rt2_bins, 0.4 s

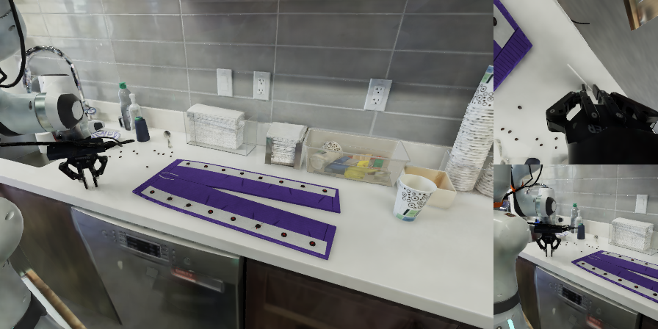R 335 342 13, 0 0 -100, -86 52 0, 24. Camera 28 -467 481, 74 47 -49, 55 -84 1

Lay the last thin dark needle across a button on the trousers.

0 128 128 128 128 128 128 187
